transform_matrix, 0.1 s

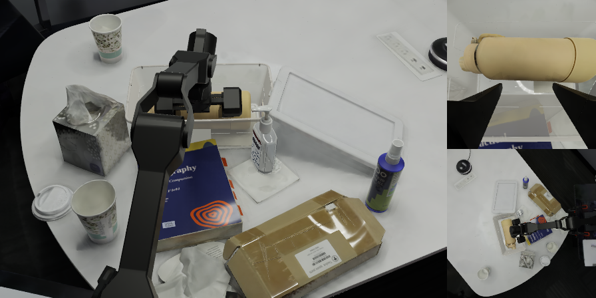R 608 52 88, 42 9 -90, 23 -97 1, 86. Camera -247 -179 922, 67 14 -73, 20 -98 0
matrix: 0.879 0.229 0.418 0.608 0.210 -0.973 0.091 0.052 0.428 0.008 -0.904 0.088; gripper: 0.086

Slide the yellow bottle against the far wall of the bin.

matrix: 0.868 0.229 0.439 0.617 0.205 -0.973 0.104 0.053 0.451 0.000 -0.892 0.082
